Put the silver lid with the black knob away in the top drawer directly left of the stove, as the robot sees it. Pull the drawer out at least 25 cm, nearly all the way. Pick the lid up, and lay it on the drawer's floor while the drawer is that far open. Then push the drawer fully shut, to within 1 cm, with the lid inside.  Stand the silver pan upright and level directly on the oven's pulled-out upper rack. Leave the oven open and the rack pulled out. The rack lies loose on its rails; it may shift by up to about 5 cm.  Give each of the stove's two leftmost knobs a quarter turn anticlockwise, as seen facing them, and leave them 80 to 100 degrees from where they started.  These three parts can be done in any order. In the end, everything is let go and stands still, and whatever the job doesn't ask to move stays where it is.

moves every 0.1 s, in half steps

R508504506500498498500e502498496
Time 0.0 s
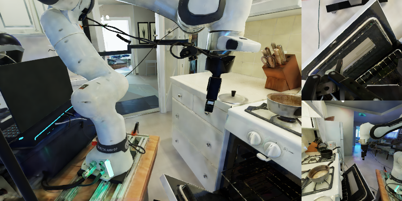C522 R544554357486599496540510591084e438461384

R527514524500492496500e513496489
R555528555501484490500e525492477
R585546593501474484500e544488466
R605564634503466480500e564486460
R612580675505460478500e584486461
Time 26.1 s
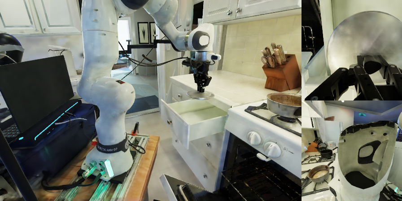C522 R570575458498600497469502595025e480464395

R442558499506498496490
R456568498506498494490
R464572500506498494490
R472584500506498496490
R478592503506498496490
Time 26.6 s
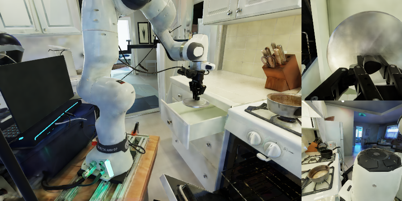C522 R564587457499600497469502595025e480465397

R484600505506500496490
R486578507506500498490
R488578507506500498490
R490580507508498498490
R490590507508498498490
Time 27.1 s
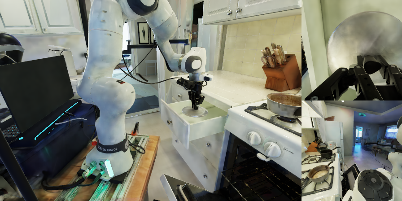C522 R564601457499600497470503595025e485468403

R490572503508498498490
R492570502506496498490
R492562502508496498490
R492556504508496498490
R492552504508496498490
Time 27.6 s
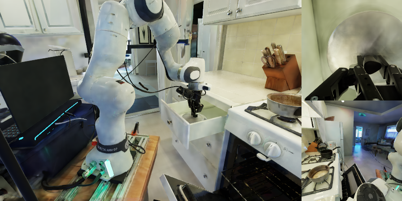C522 R563615457500600497470503595025e490473409

R492544502508496498490
R494536502508496498490
R494528504508496498490
R494516504508496498490
R496514504508496498490
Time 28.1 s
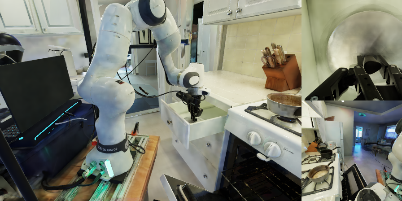C522 R563622457500600496470503595025e492476412

R496514504508496498490
R496516504508496498490
R496520504508496498490
R496514506508498498490
R496510506508498498490
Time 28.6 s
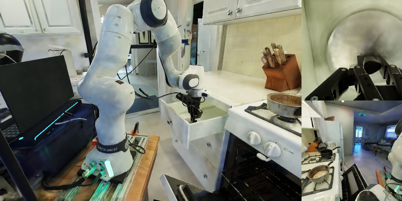C522 R563624457500600497470503595025e493477413

R496504506508496498490
R498500506508496498490
R498498504508496498490
R498498504508496498490
R496500500
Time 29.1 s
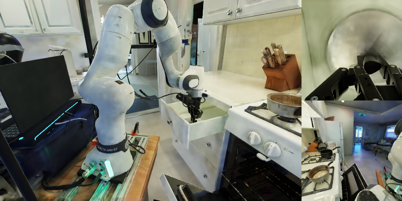C522 R563625458500600499469501595025e494478413

R492500498
R490500495
R490498497
R494496498
R496492500
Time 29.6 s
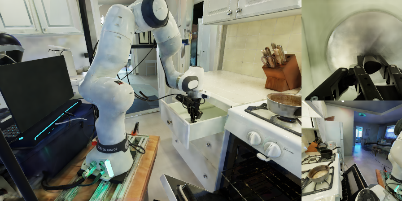C522 R563626458500600500468500595025e494478413

R496492498
R496492498
R498494500
R498494500
hold
R500500500498502502520
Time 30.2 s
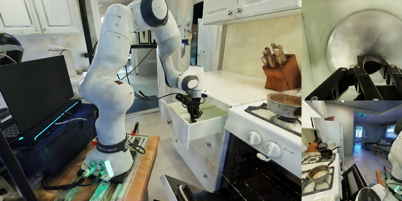C522 R562625458501600501468500595025e494477412

R500502500498502502520
R500502500498502502520
R500502500498502502513
hold
hold
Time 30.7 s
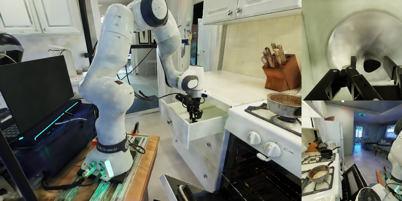C522 R562624458500600501468500595045e494477412

hold
hold
hold
hold
hold
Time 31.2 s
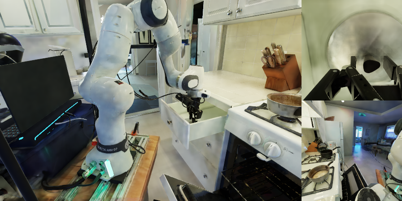C522 R562624458500600500469500595045e494477412

hold
R502460498
R500416500
R488376495
R472350490
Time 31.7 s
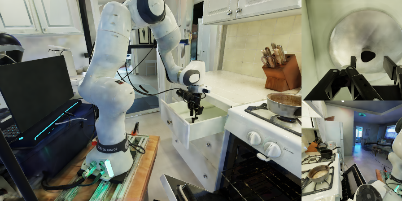C522 R563615459499600499469500595045e490473408

R453346483
R437356474
R416384469500498498495
R400410466500498498495
R388446468500498498487
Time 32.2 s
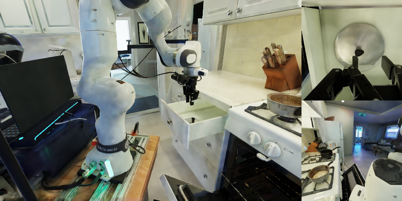C522 R553592457499600499470500595039e477463393

R384470469500498498491
R389486472500498496492
R391494474502496496491
R393494474502496496491
R397494476502498494493
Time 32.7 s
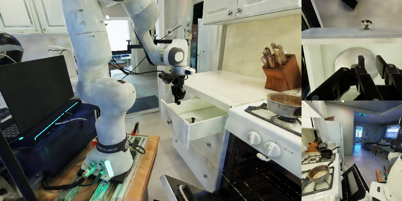C522 R536590454497600498469501595022e468460383

R399502478504498494492
R399510480504498492492
R419512483504498492493
R435536486506498492500
R449556489506498492500
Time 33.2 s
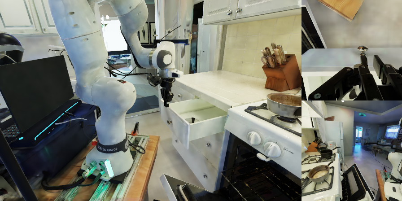C522 R518593451497600498470501595014e461459376

R466554492506498492500
R478568497504498492500
R492582504504498494500
R498594506502498494500
R502606506
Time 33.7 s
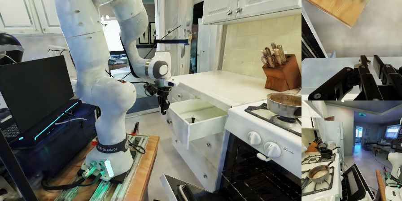C522 R514604449498600499470500595014e464459381

R502612508
R501612510
R503598510
R505584512
R513554519506498496500
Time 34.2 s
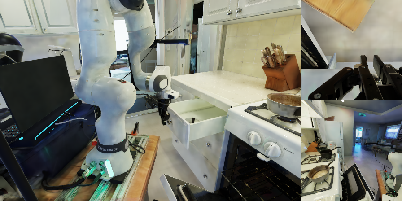C522 R514621448499600498470502595014e473463397

R521530523506498496500
R527514524506496496500
R531506522506496494500
R533504520508496494500
R535506516508496494500
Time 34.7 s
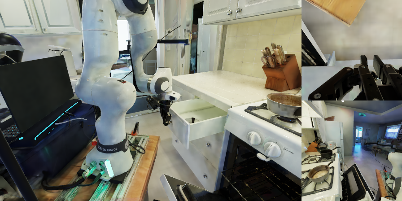C522 R517623451500600499471501596014e476465401

R545506517508496494500
R553508519508494494500
R577506528509494490500
R596506533511496489500
R614506540513496487500
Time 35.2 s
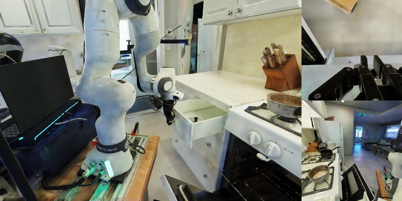C522 R523623453501600500471500596014e478466402

R626506543513494485500
R630506545513496485500
R630506545513496485500
R630506545513496485500
R628504545513496485500
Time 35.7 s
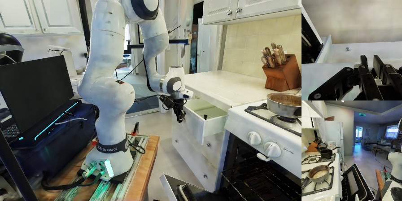C522 R542623459508600504471498596014e486470407

R626504545513496485500
R626504545515496485500
R626506545515496485500
R626504545515496485500
R628504545513496485500
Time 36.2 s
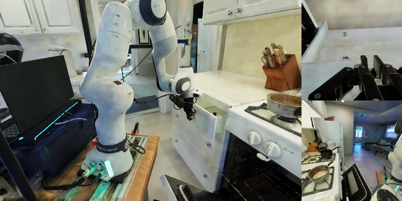C522 R559624465513599509471495596014e493475410

R624504545513496485500
R598504536511496487500
R590504533511496487500
R582504531511496489500
R577504528511494489500
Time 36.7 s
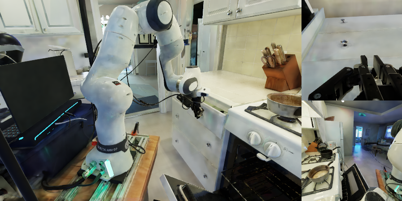C522 R573624469517598512471494596014e498480412

R573504526511494489500
R565502524511496489500
R559502521509496490500
R553502519509496490500
R547502519509496490500
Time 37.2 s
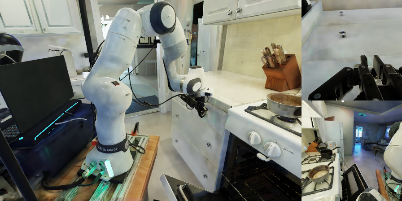C522 R580624471520597513471493595014e501483413

R545502519509496490500
R545502517508496492500
R543502516508494492500
R537502514508494492500
R533502514506496492500
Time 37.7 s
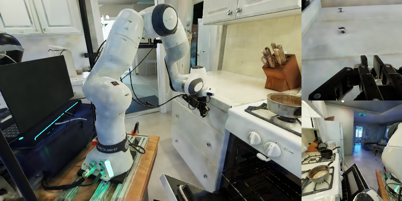C522 R583624473520597514471492595014e503484413

R527502512506496492500
R525502511506496492500
R524502509506496492500
R524502509506496492500
R522502509504496494500
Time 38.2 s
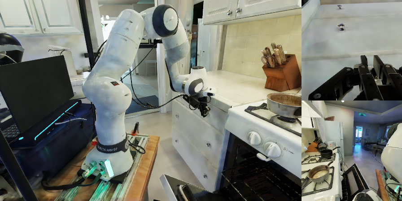C522 R584624473522596516470491595014e504485413

R516502507
R510502505
R508498502
R508498502
R508498502
R508498502
R508498502
R508498502
R508498502
R508498502
R508498502
R483470489502508498500
R455442475500516500500
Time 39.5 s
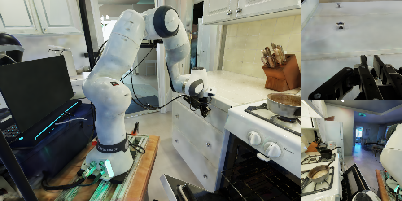C522 R585624474523596517469490595014e503484413

R442408461500524500506
R431376448498528502506
R423356440498532504514
R421392444496524508508
R413396439493524512507
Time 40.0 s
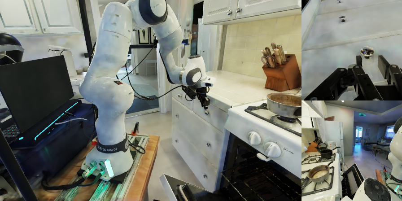C522 R583605470528595516482489598028e492474408

R411400435493524514508
R414390429493528514508
R412378427493530512515
R410372425493532512509
R417410437493524512507
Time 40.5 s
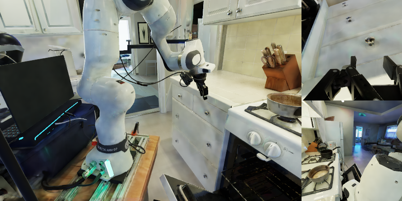C522 R578584463528595511497490599045e480465396

R427450452493516510500
R436488462493510510500
R446510469494506508500
R452516471494506508500
R455514473494504508500
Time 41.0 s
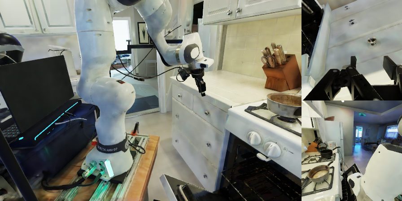C522 R574580460527596510501490599045e476462390

R461506480494504506500
R473496486
R484492491
R494492496
hold
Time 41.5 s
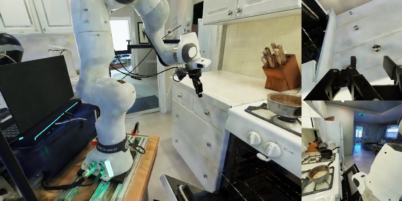C522 R569580457524597507503492600045e473461388

hold
R504504502
R504504502
R504504504
R504504504
R504504504
R504504504
R504504504
R504504504
R504504504
R504502504
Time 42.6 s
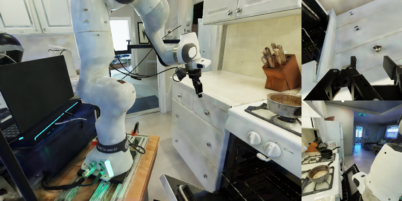C522 R569580457524597506503493600045e473461387

R506500504
R506498504
R506498504
R504498502
hold
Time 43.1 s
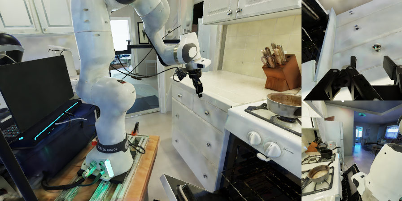C522 R569580458524597506503493600045e474461388

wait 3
R510496493502506500500e502500500
R537488476504520500500e508502500
R577474450508540502500e516504501
R621460415512564503500e528506502
R651446380516584505500e540510498
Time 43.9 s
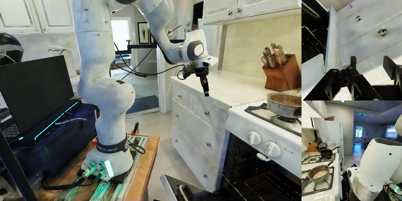C522 R581576450527596506523488596045e476462387

R669438351520598507500e550512495
R672432333524606509500e557516489
R662432321528608510500e563518481
R646434320530606510500e563520476
R626438327532600510500e562520471
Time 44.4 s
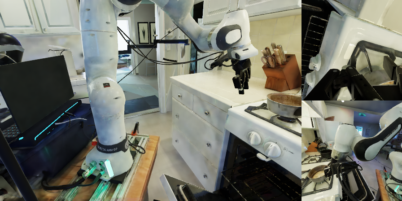C522 R612562415528596502577476559045e484464384

R601446345530588510500e556520469
R577456376526572509500e548518473
R548472423520550507500e535514480
R526486469514528507500e523510489
R508496500510514507500
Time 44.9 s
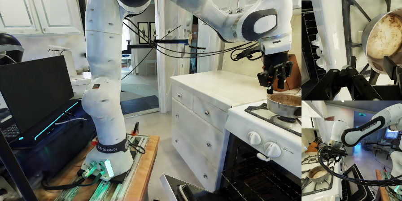C522 R625555393527596503593473523045e490466379

R499500514508506506500
R495500514506504504500
R496498508506502504500
R496498504506502504500
R496498502
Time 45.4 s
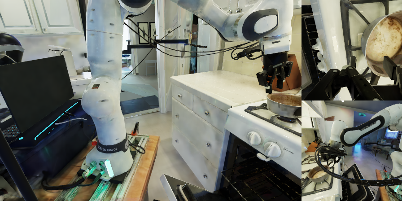C522 R625555394526596505594473521045e491466379

hold
hold
hold
hold
hold
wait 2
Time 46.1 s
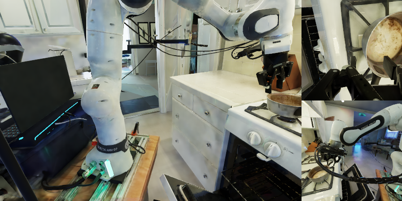C522 R624555394525597506594474520045e492466379

hold
R508528496498500500491
R514558497500500500491
R522584495500500500493
R532598498
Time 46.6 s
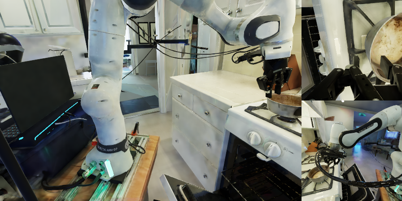C522 R625562394523597506595476521036e495468379

R534600500
R532582504
R524550503500500494500
R518520503500500494500
R514500503500500492500
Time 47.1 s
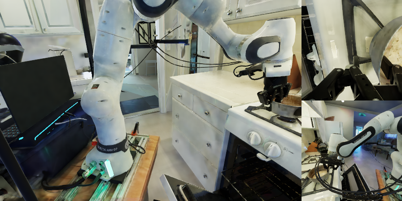C522 R628576394522597506595477521036e502472380

R510490503500500492500
R508492502500500494464
R506494502500500494464
R504496502500500496466
R500498502500500496475
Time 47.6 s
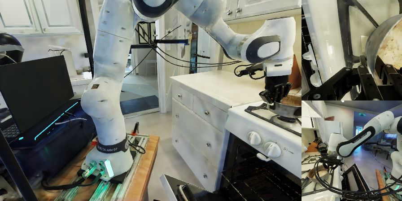C522 R630575394525597506595475521011e502472380

R498500502500500498485
R494502502500500500494
R492502502
R492502502
R492502502
R492502500
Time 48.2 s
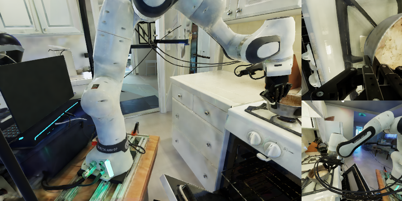C522 R630574394526597506594474520004e502472380

R494502502
R494502500
R494502500
R494490500
R494480500
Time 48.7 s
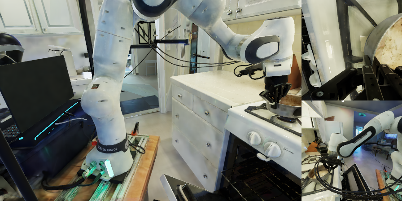C522 R630574394526596506594474520004e502472380

R484446497
R474412493
R478414493
R486426493
R492450494
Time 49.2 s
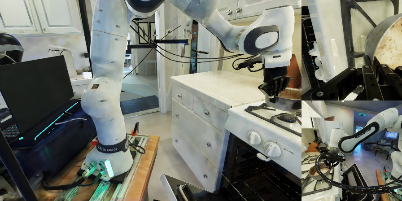C522 R627567394525597506594474521004e497469379

R498472494
R502480494
R504480494
R506480494
R506480494
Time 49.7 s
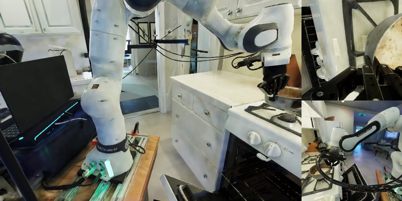C522 R626565394525597506594475521004e496468379

R506484494
R506490496
R506498498
R504502500
R504504500
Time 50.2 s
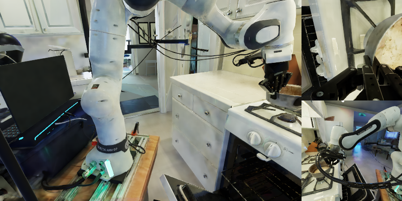C522 R626563393525597506594474520004e495468379

R504506500
R504504500
R504504500
R504504500
R504504500
R504504500
R504504500
R504502500
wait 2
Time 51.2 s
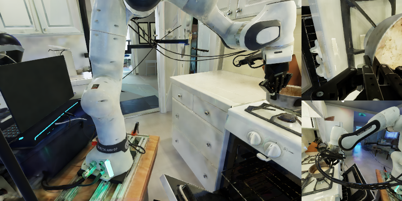C522 R626564393525597506595475520004e495468379

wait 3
R479500479
R458500458
R437500436498498500496
R437498446
R425494446
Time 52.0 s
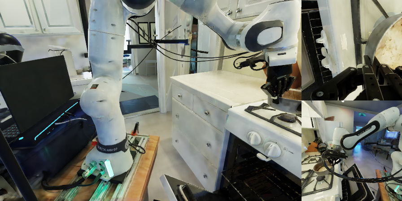C522 R623565385523597504595477522004e493467377

R419492447502498496496
R411492443502498494496
R426492454502498494496
R423492452502498494496
R421494449502498494496
